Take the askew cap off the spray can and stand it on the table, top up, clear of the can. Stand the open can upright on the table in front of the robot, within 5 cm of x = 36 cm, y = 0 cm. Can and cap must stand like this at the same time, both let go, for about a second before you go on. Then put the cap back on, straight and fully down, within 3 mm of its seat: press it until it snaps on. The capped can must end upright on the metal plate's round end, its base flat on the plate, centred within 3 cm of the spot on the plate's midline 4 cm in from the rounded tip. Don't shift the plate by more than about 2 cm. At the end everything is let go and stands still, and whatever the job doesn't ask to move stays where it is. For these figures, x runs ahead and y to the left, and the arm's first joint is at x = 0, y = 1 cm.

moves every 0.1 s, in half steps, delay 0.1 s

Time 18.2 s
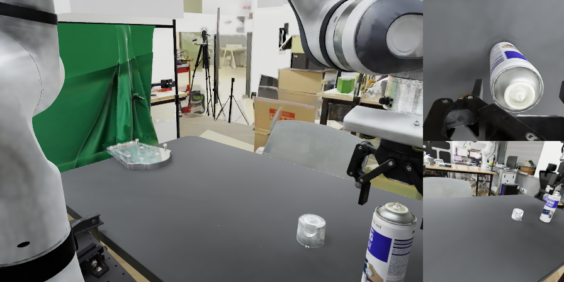C518 R567573358497600500433498575088e473441339

R504528499499500494500
R504526499499500494500
R504528499499500494500
R504528499498500492500
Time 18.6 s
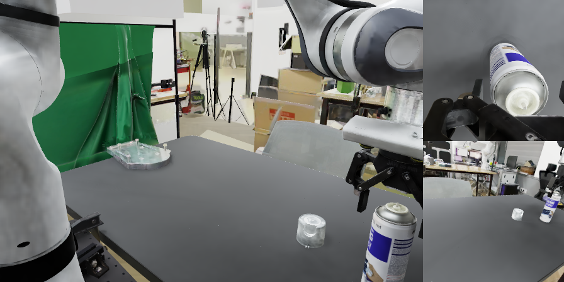C518 R567577358497600500433498575088e475442339

R504524499498500492500
R504518499499500494500
R504512499499500494500
R504508499499500494500
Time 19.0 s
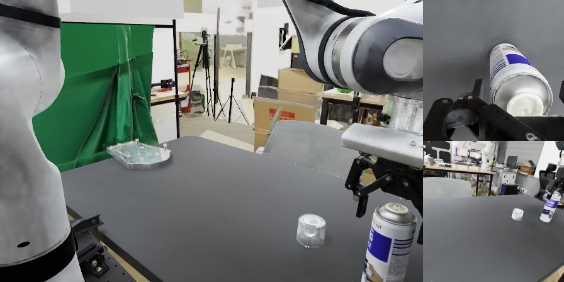C518 R567579358497600500433498575088e476443339

R506508499498500492500
R506508499498500492500
R502508498
R497506496
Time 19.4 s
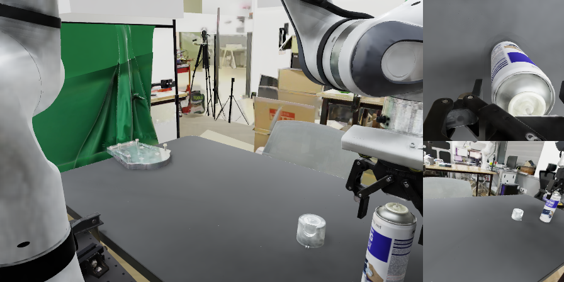C518 R568580358499600501433499575088e477443339

R497502496
hold
hold
R502496498
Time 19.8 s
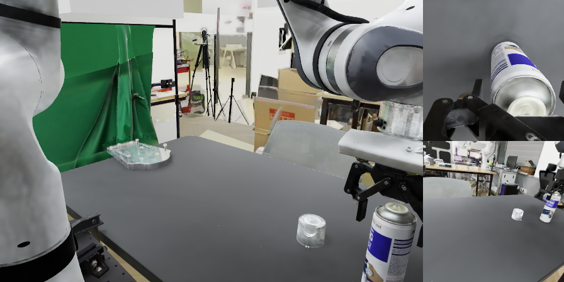C518 R568581358500600500433500574088e477443339

hold
hold
hold
hold
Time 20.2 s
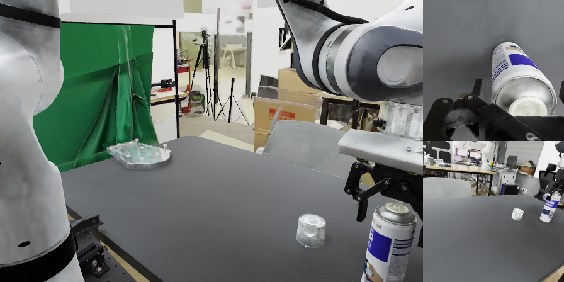C518 R568581358500600500433500574088e477443339

hold
hold
R500498500500500500460
R500498500500500502460
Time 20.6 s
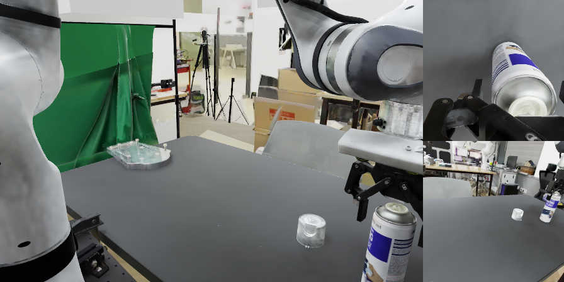C518 R568580358501600500433500575085e476443339

R498500500500500502460
R498500500500500502460
R498500500500500502460
R498500500500500502460
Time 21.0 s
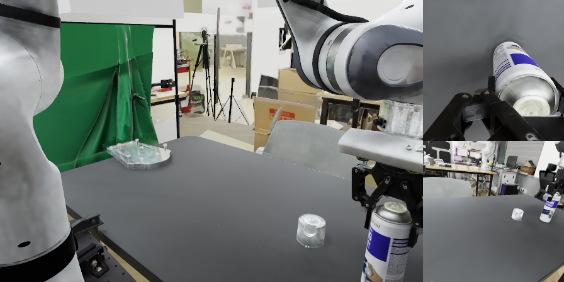C518 R568580358501600500433501575061e476443339

R498500500500500502460
R498500500500500502460
hold
hold
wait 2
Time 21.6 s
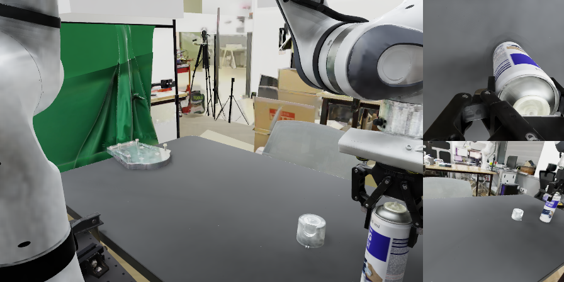C518 R568580358500600500433500575061e476443339

R493484503
R487470509
R464464523
R440462536
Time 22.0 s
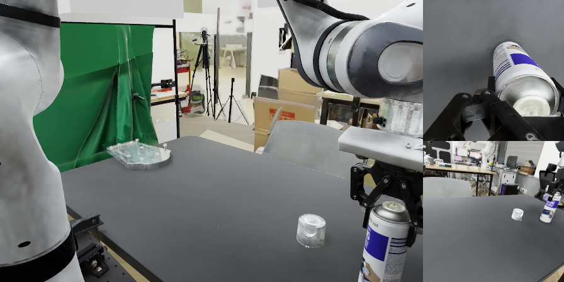C518 R567579358499600499433500574061e475442339

R443470533
R428480538
R418486538
R414490541
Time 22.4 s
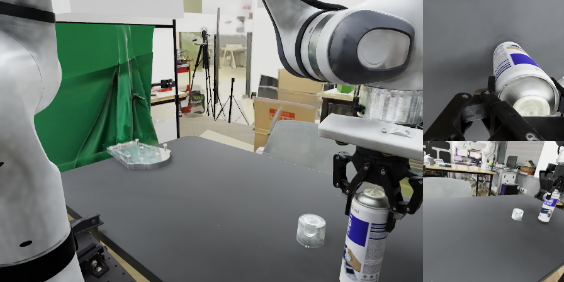C518 R559576363498600499433499574061e469439340

R409490546
R410488548503502493490
R412488548504502491490
R412488550504502491490
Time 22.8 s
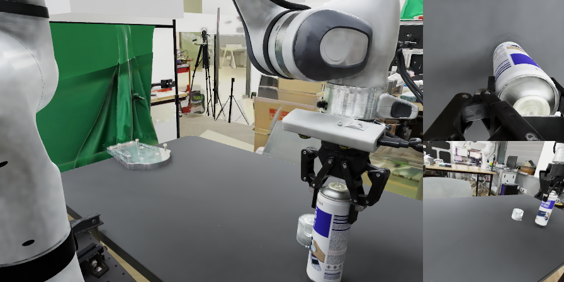C518 R547577369496600498432499574061e463437341

R410490550504502491490
R412490548504504491490
R412490550506504491490
R413490547506504491490
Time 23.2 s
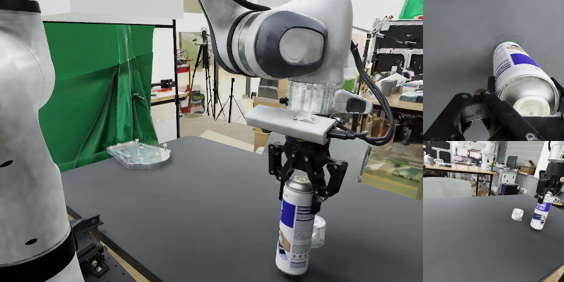C518 R532577377496600497432499574061e454434341

R415488547506504491490
R415488547504504491490
R421490544504504491490
R430490540506502491490
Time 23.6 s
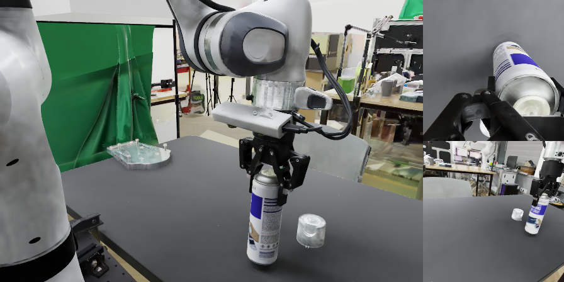C518 R519576384496600497432499574061e446433341

R452490528506502491490
R463496521506504491490
R471500518506504491490
R473504519507504493490
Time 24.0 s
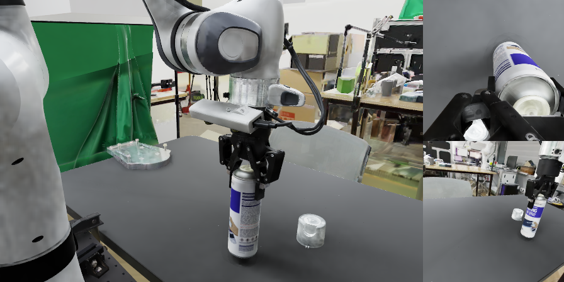C518 R512576387497600498432500574061e441432341

R475506519507502493490
R481504518505502493490
R489500514505504493490
R494502513505504493490
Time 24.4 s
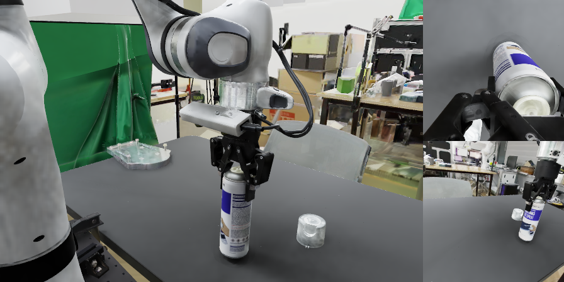C518 R508578389497600497432500573061e440432341

R498506511507504493490
R500512510507502493490
R498516511507502493490
R498514513505502493490
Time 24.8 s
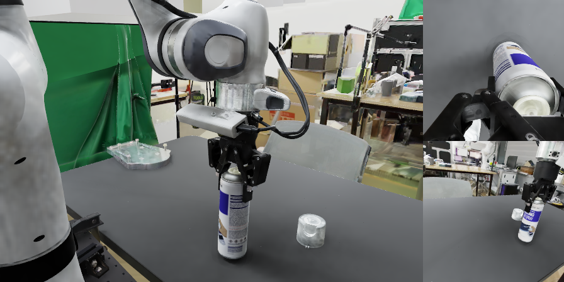C518 R508579389497600498432500574061e440432341

R500510512505502495490
R503506514505502495490
R506504511505502495490
R506504511505502495490
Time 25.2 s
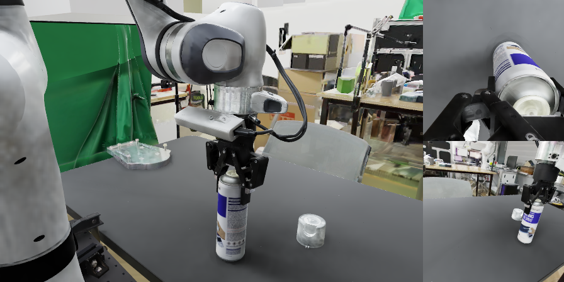C518 R507580389497600498432500574061e441432342

R506502511505502495490
R504504509505502495490
R499502506
hold
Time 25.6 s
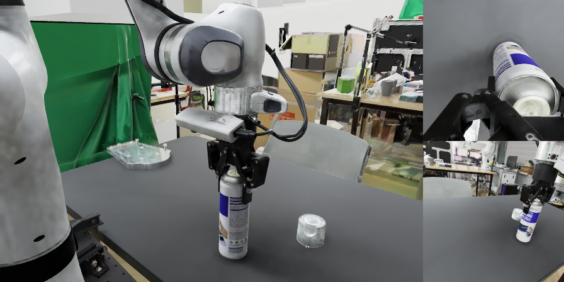C518 R508580391500600500433500574061e441433342

hold
hold
hold
R498500498500500500527
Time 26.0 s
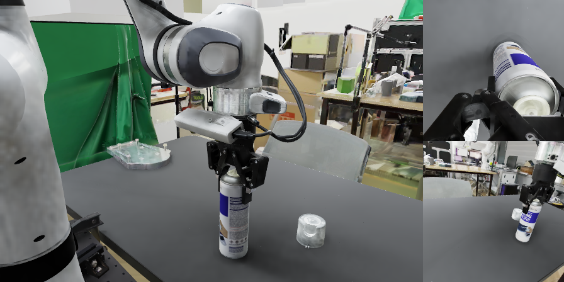C518 R508580391500600500433500575061e441433342

R498498498500500500527
R498498498500500500528
R500498498500500500520
R502470498500500500510
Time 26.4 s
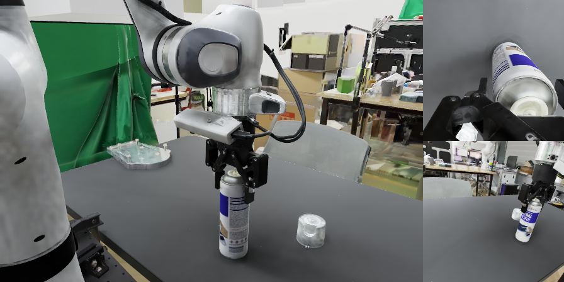C518 R507580391500600500433500575082e441432342

R504442499
R512406500
R520376500
R546386505
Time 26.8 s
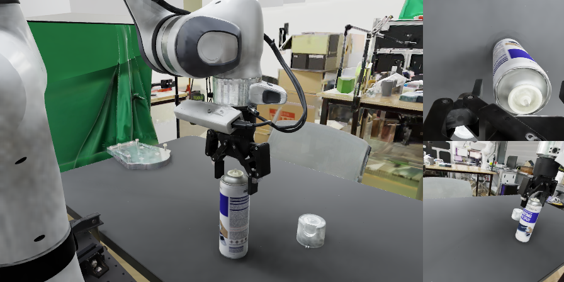C518 R509574392501600501434500575088e436432340

R567406509
R573438508497496505500
R583484506495494507500
R593518504493494507500
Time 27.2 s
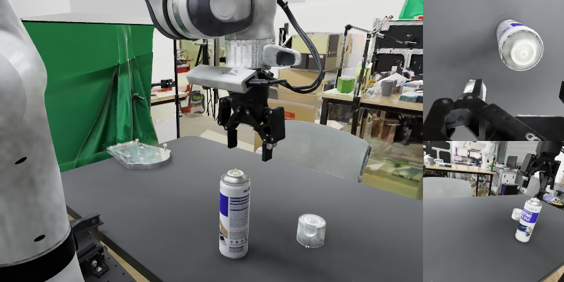C518 R516560395504600503435500576088e430432337

R598542503493494507500
R601562505493494507500
R604572508495494507500
R604578510495494505500
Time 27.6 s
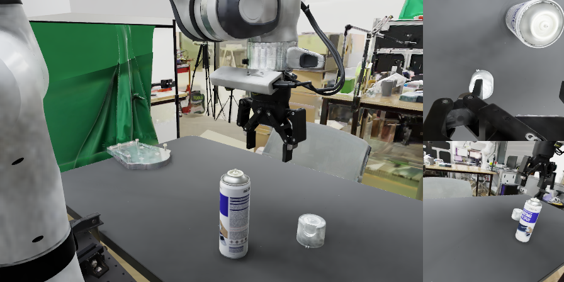C518 R526563396502600502435500576088e441433340

R602584509495494505500
R600588509494494503500
R595588508494494503500
R574568502496496501500
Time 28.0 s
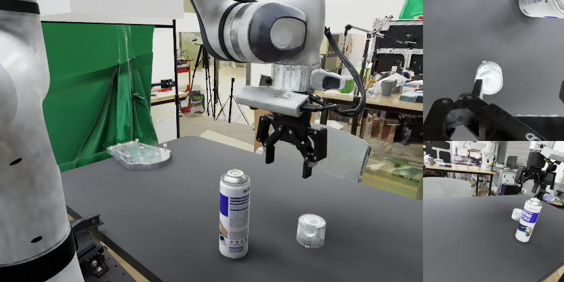C518 R537572399501600502435499576088e457436346

R567564501
R560558496
R556554495494496501500
R552550494494498501500
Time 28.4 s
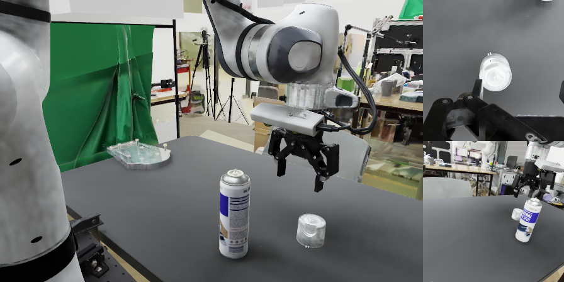C518 R543580401500600502434498575088e467440349

R547546493
R543542492
R539538490
R535536489
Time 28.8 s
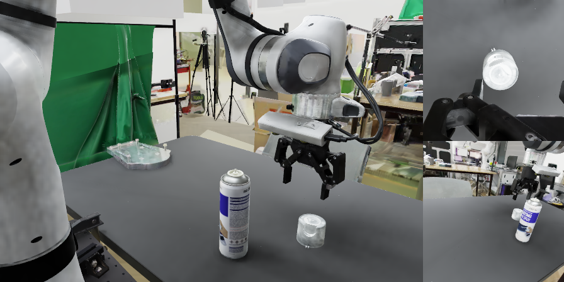C518 R546584401500600502434498575088e472442351

R533536490
R532536488
R530534488
R528528488
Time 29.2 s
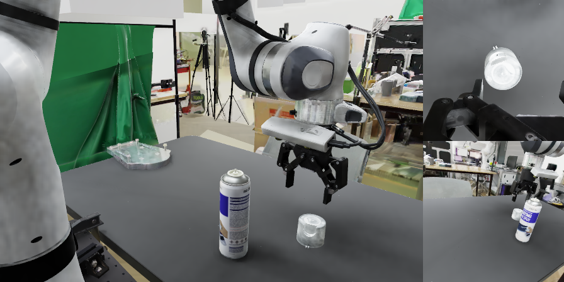C518 R548587402499600502434498575088e475444351

R526524487
R524520487
R522518486
R522516486
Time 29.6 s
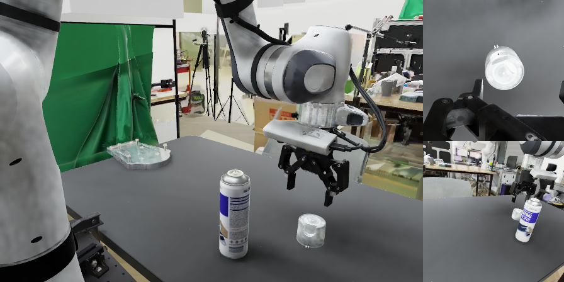C518 R549588402499600502434498575088e476445352

R522516486
R518516488
R511514492
R506508497
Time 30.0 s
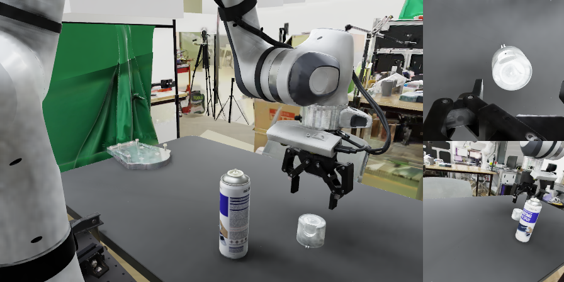C518 R551590400500600500434500575088e478446352

hold
hold
R498494500
R496494499
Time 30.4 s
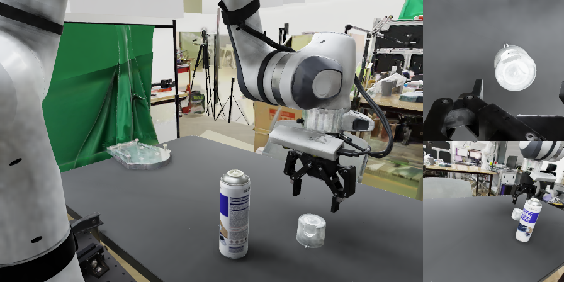C518 R552591400500600500434500575088e480447353

R496496499
R496496499
R494496499
R494496499
R496496499
R496496499
R496524501
R496550503
R496580503
R503600504
R507588505
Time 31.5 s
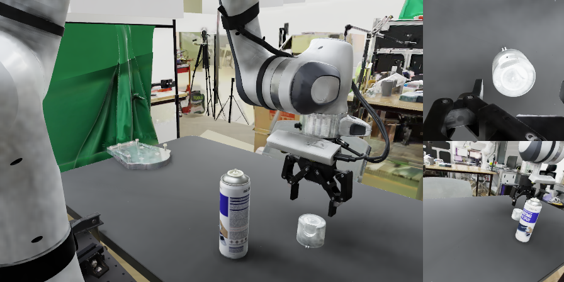C518 R550595400499600499433500575088e481449354

R511580506
R518568507
R520548506501500496460
R518534507501500496460
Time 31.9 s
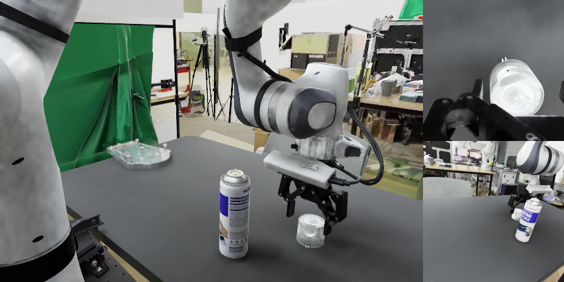C518 R550606400498600499433500575085e487454356

R518522507501500496460
R516514507504500497460
R515512505504500497460
R513514502502500498460
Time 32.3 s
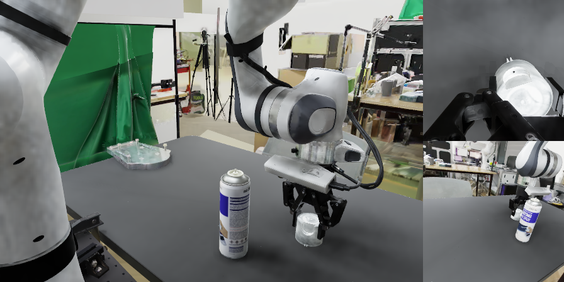C518 R550607401499600499433500575058e488455357

R508514500502500500460
R504514499500500500460
R502512500
R500512498
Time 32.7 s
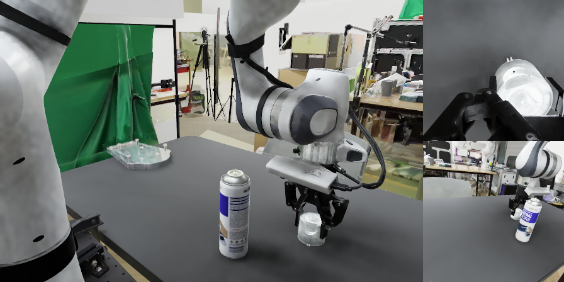C518 R552607401500600500434500575058e488455357

R500512498
R498512498
R498498498
R498482498
R498462498
R498444498
R495444497
R491448496
R484456493
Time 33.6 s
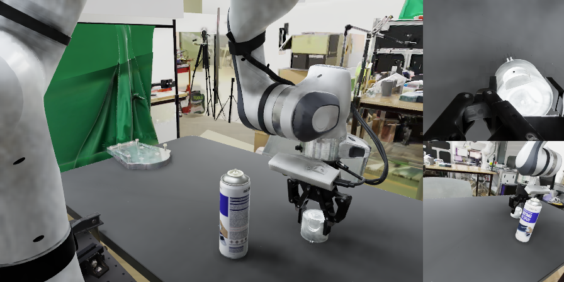C518 R554604402502600501434501575058e488455357

R482464491
R480468492
R480470492
R482472493
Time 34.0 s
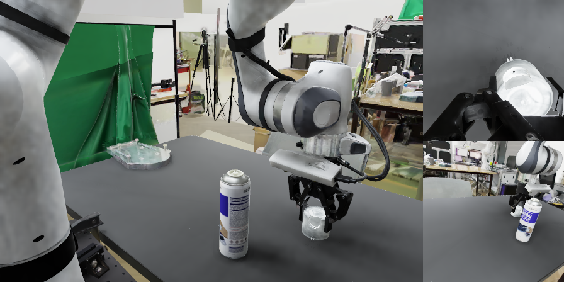C518 R554603402501600500434501575058e487454357

R485478495
R487488496
R491496498
R496504499
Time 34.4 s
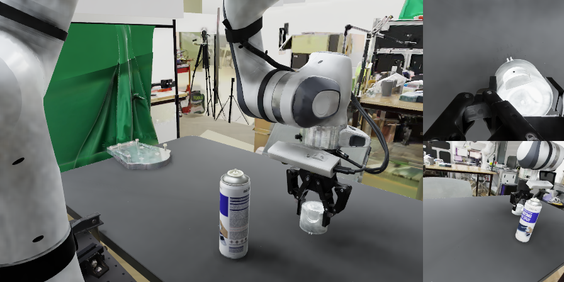C518 R552599401500600499434501575058e484451355

R500506500
R502506502
R505504503
R505504505
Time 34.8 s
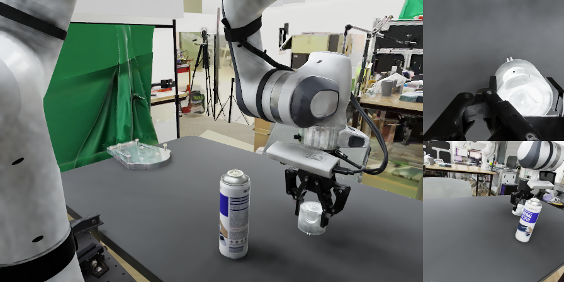C518 R551599400499600499434500575058e484451355

R505504505
R505504505
R505504505
R505504503
R505504503
R500480502
R494456501
R477422496
R457392486
R432370475
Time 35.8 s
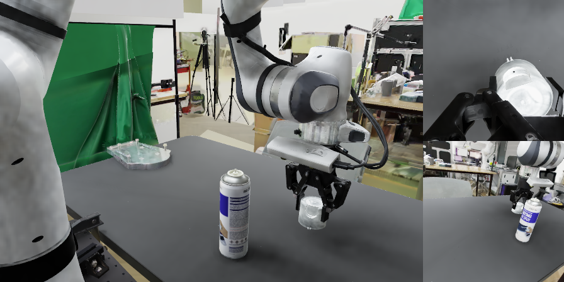C518 R551595402500600501434499575058e481449354

R412360464
R396362457
R387366453496498499490
R380376448
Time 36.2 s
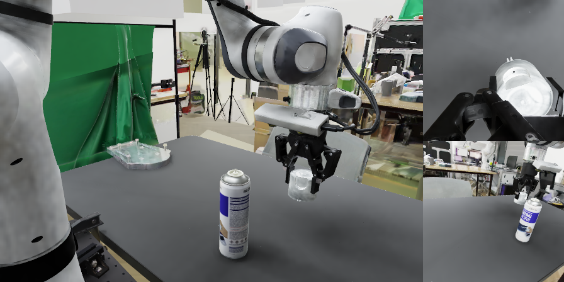C518 R541576401500600501433499575058e463439348

R376384447
R378402448
R385420453
R396438457495502497490
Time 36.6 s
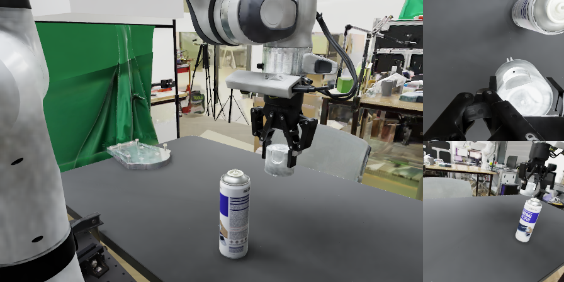C518 R528563397499600500433499574058e446433342

R422458466
R433474470
R440486473
R442492475
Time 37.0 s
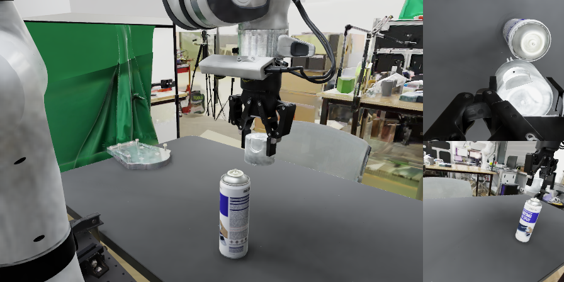C518 R518557394501600499432501573058e432432337

R447494478
R453492481
R460494483
R464496485
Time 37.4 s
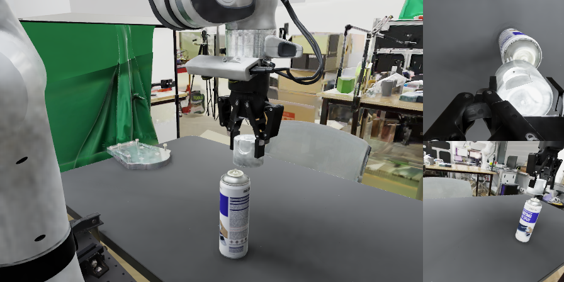C518 R513557392500600499432501573058e426432334

R467500486
R467502486
R469502488
R476500490
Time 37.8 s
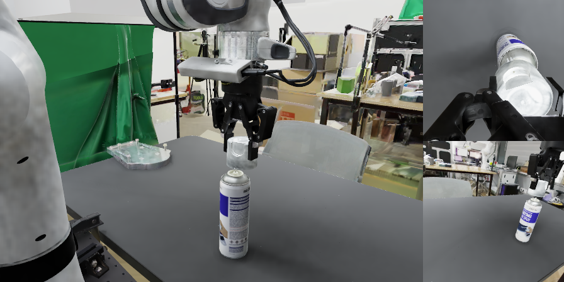C518 R510558391500600499432501573058e424433333

R482496493
R487494494
R489494494
R489494494
